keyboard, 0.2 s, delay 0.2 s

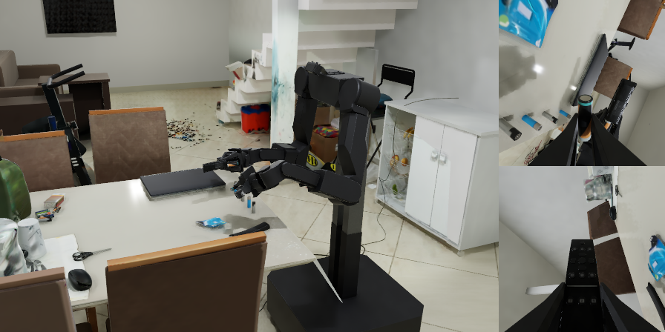R -108 639 1774, -61 -8 -79, 11 98 -19, 35. L -44 666 1606, -68 45 59, -48 -87 11, 13. Camera 813, 0 34 94, 100 0 0

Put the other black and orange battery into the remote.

R> x35 L> d2 r16 w38 k2 e14 j1 x13
